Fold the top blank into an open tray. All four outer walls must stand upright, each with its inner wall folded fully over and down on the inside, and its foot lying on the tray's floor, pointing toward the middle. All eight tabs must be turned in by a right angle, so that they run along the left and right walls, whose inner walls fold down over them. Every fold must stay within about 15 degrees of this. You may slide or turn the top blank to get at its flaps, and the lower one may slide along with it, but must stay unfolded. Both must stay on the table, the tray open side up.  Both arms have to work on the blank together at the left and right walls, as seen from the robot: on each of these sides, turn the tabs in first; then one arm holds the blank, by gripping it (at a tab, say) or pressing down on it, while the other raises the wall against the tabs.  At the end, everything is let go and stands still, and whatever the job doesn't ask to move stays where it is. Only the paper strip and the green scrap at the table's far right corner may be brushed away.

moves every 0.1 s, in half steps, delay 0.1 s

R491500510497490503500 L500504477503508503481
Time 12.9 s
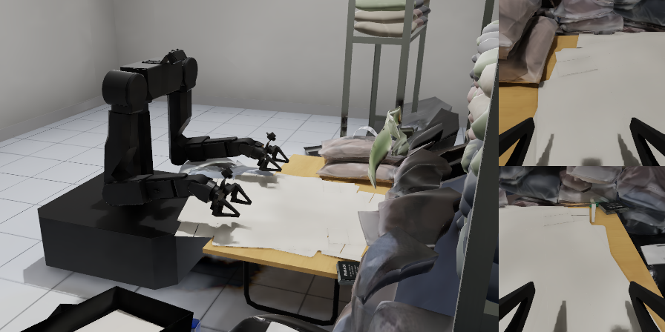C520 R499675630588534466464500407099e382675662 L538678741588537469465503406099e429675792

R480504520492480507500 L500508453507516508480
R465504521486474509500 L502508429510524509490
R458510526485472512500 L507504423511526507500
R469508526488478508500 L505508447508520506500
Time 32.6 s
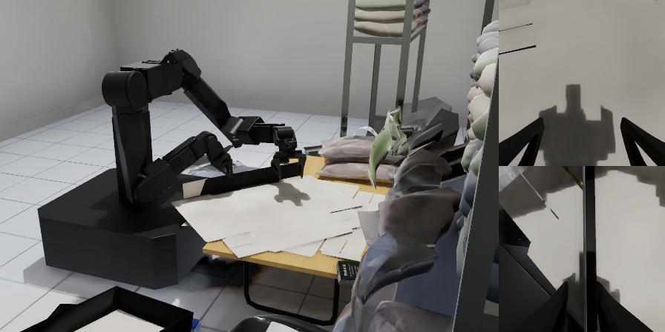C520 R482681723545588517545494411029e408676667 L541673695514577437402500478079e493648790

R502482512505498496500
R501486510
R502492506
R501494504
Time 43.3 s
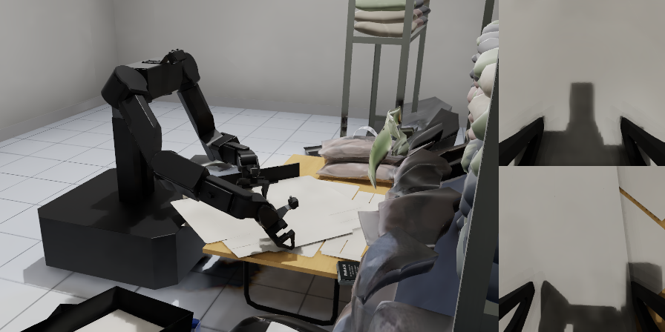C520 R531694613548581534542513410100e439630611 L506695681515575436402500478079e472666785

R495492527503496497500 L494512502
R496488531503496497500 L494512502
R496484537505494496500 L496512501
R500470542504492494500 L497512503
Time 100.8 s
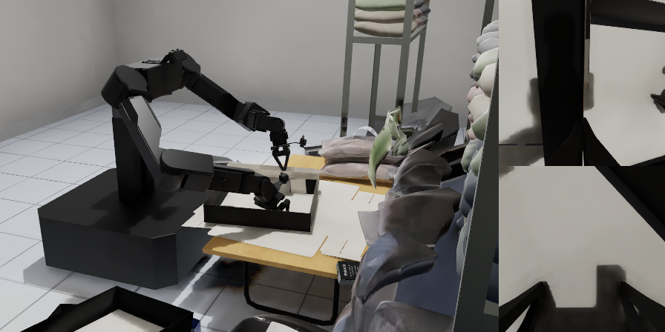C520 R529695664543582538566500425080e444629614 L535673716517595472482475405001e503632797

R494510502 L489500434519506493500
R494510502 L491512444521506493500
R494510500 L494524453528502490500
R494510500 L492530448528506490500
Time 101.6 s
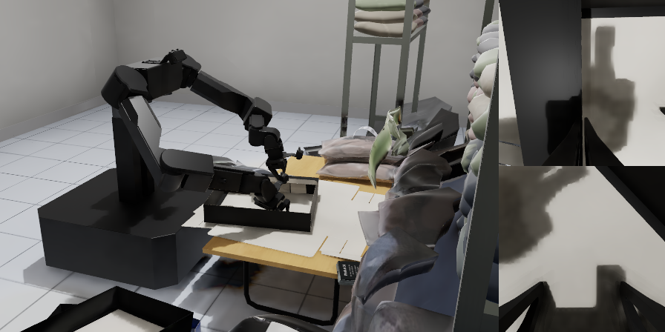C520 R529695664543582538566500425080e444629614 L532679702523597499480503402010e513621771

R494510502 L501444502477504502526
R494510502 L507464538480502503526
R494510502 L509488556480502505514
R494510502 L505500556482502504508
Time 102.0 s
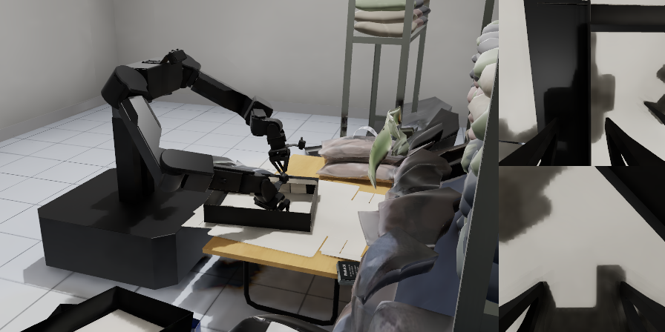C520 R529695664543582538566500425080e444629614 L535672706522597486479491403050e512622780

R494510502 L500526530488500502500
R494510500 L496550499492502501500
R494510502 L486548486495504504500
R494510500 L492544488503500501489
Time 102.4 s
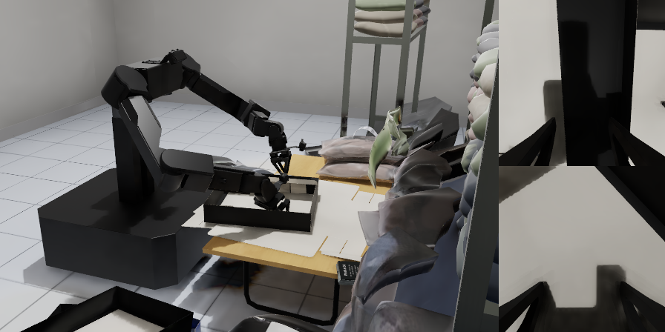C520 R529695664543582538566500425080e444629614 L535679714521596480478484404054e507629792

R494510500 L501536485508500493488
R494510500 L497536486514500491476
R494510502 L489540493518502490483
R494510500 L493528498516504486476
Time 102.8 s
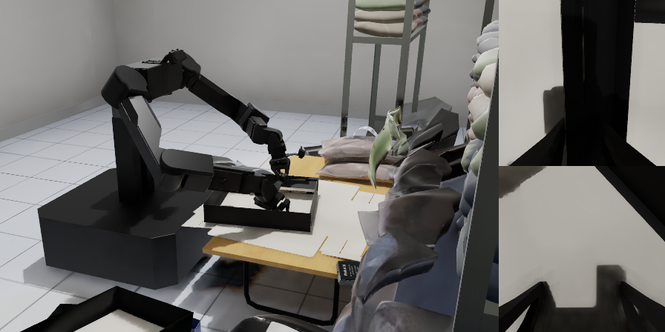C520 R529695664543582538566500425080e444629614 L536686715526596486479491403028e506632790

R494510500 L496516499514504485485
R494502502 L494508494507504491484
R494496502 L493500486502504495493
R496488499 L495502493
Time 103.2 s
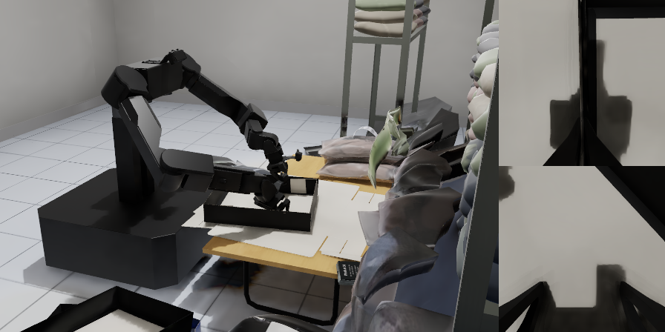C520 R529695664542583538567500425080e444629614 L536688716533594492479499402002e506632787

R496484499 L497500492
R499478498 L495502491
R501472497 L497500491
R503468497 L497502491
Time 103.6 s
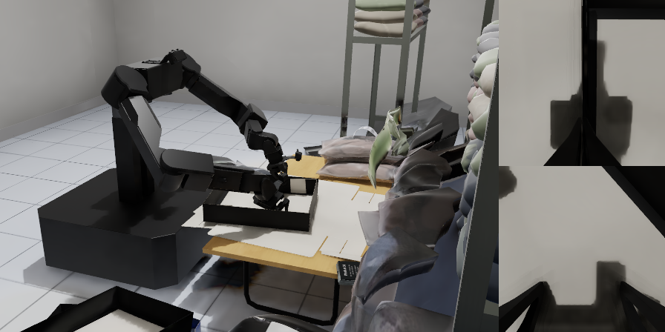C520 R528695665540584537567501426080e444629614 L536688716533594492479499402002e506632787

R506464494 L497502491
R509468490 L498502494
R511470490502502493500 L498502494
R511472488500502494500 L496502495
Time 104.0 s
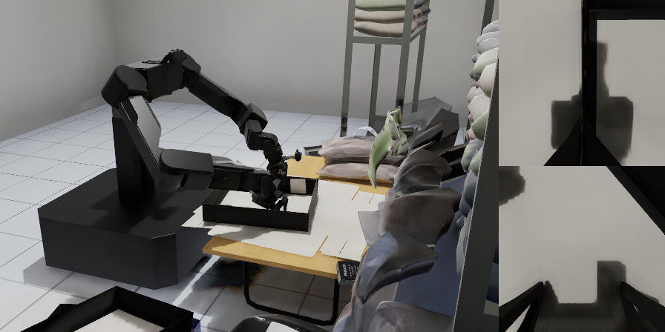C520 R527694666539584537568501426080e443628614 L536688716534594493478500402002e506632787

R511472488 L499502496
R511474490
R513474489
R509480490
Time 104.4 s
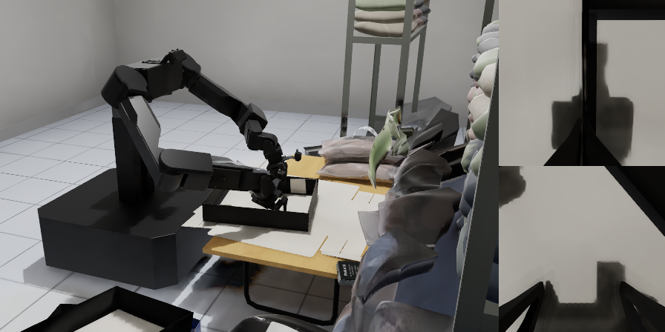C520 R526694666539584537567501426080e443628613 L536688716534594493479501402002e506632787

R509484495
R508488497
R506492498 L499500496
R504496499
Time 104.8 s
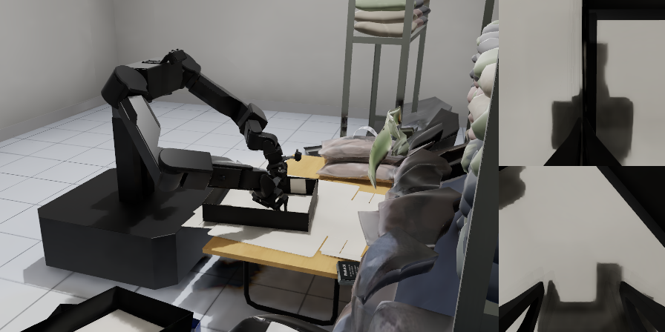C520 R527692665540584537567500426080e443627613 L536688716534594493479501402002e506632787

R504496499
hold
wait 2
R500472500 L497498499499500503529
R500442500 L497494499499500503528
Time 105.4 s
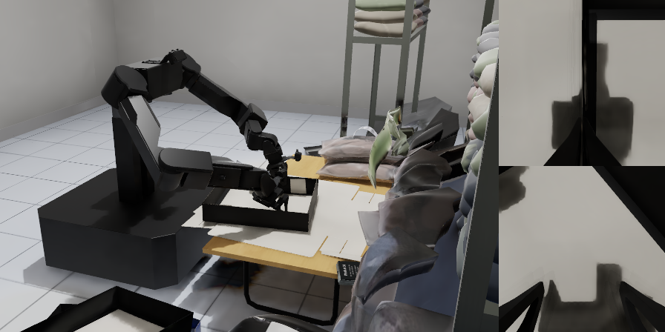C520 R527691665540584536567500426080e442627612 L536688715534594493478501402005e506632786

R497404497 L502466499500500500521
R491390493 L504442501
R466398476503498497520 L511410496496502495500
R446412462501498497520 L510396499494502494500
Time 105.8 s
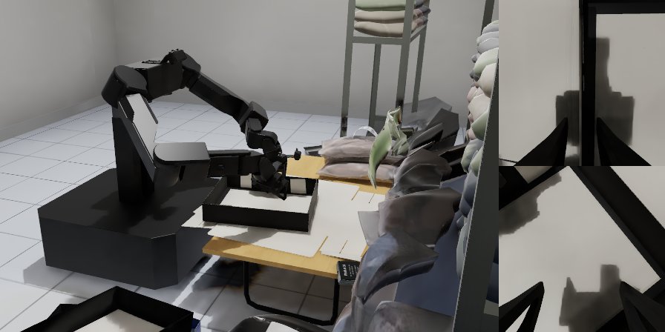C520 R526674662540584537567500426084e439621607 L534684715531595495478502402029e508628786

R438440452499498498511 L504412522496502495540
R445454460e437484465 L498428537498502494540
R448462468e444490473 L495436544499500496540
R466482487 L497454527497502497537
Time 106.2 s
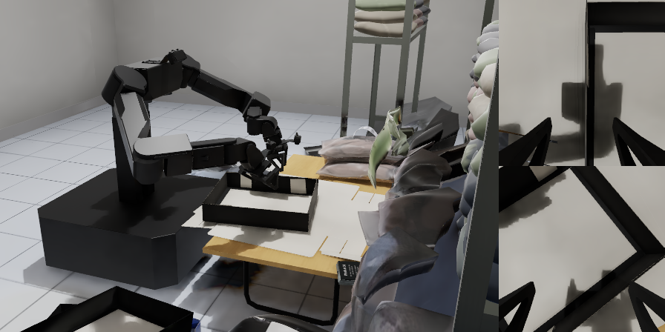C520 R516661652542583536567499426099e428615598 L534671718532595494478501402069e512619788

R462496484 L496456531496502495525
R460492484 L490460544497500499510
R458486479 L493456551
R467492478 L499460539
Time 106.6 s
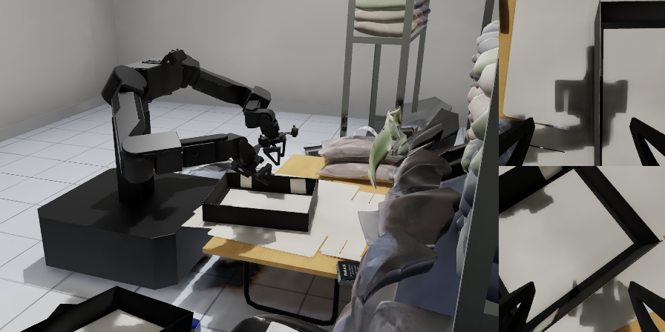C520 R510656648542583537567499426099e421612595 L532665724532595494478501402099e513614794

R480502497 L493468528
R489508506 L492472526e499468528
R493510509 L497472527e499466528
R493510509 L500470523
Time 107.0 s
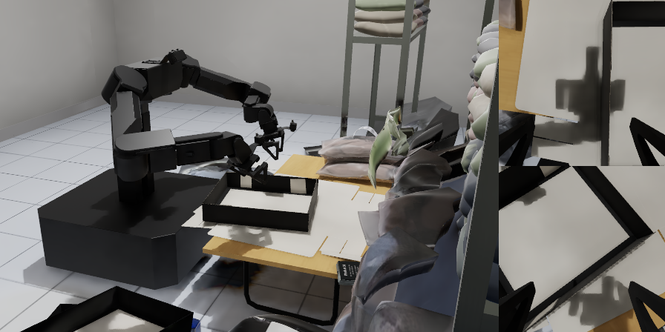C520 R507655645542583536567498426099e417610593 L530662729532595494478501402099e513610799

R493510509 L500476519
R493510509 L497480520
R496508506 L499478522
R498506505 L499476520
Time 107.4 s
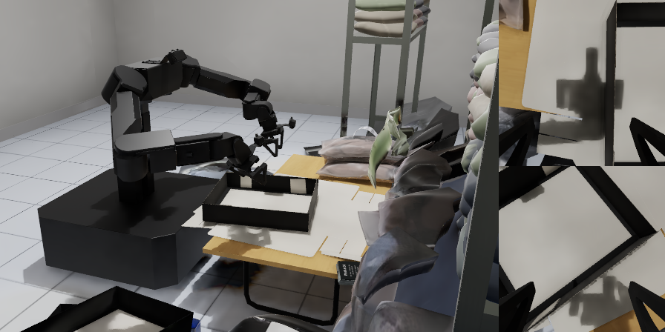C520 R507656646542583537567499426099e417611593 L530660731532594493478501403099e512607802

R499504503 L501480515
L501484510
L501486508
L501486510
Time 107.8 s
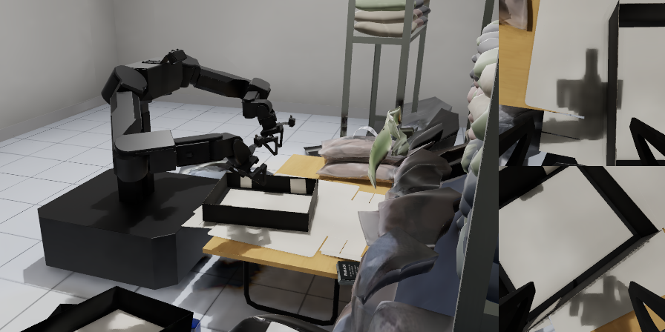C520 R506656646541583537567500426099e417611593 L530659732533594493478501403099e512606803

L501486508
L502488506
L503492501
L502494499
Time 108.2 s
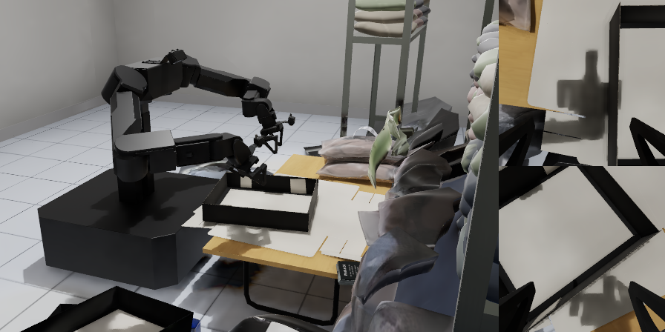C520 R506656646541583537567500426099e417611593 L530658733533594493478501403099e512606804

hold
hold
hold
hold
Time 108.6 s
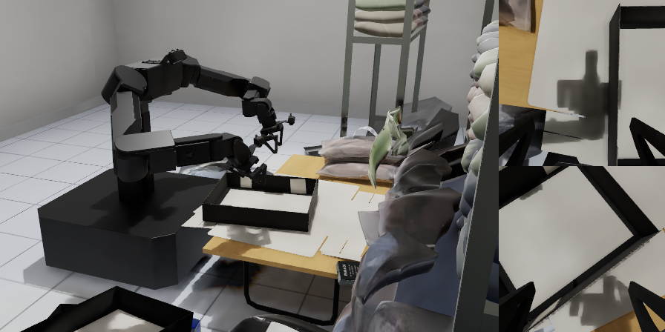C520 R506656646541583537567500426099e417611593 L530657734533594493478501403099e512606804

hold
hold
hold
hold
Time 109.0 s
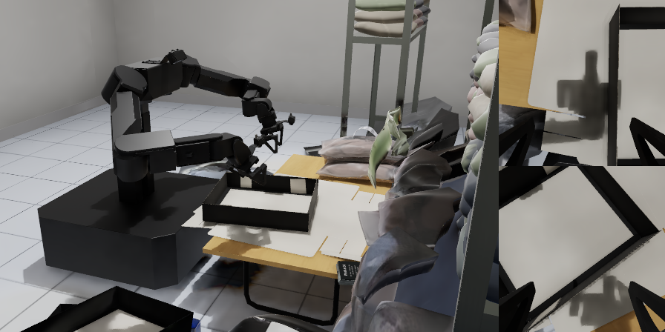C520 R506656646541583537567500426099e417611593 L530657734534594493478500403099e512605804

hold
hold
hold
hold
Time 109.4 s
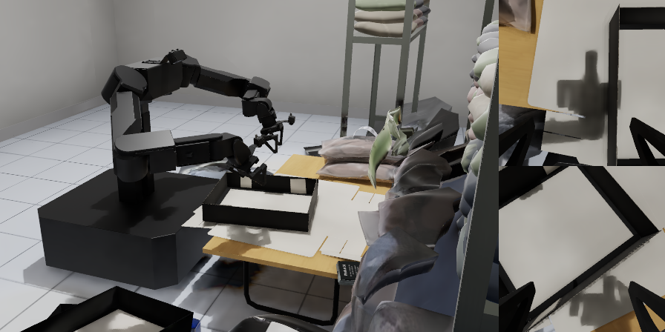C520 R506656646541583537567500426099e417611593 L530657734534594493478500403099e512605804

done
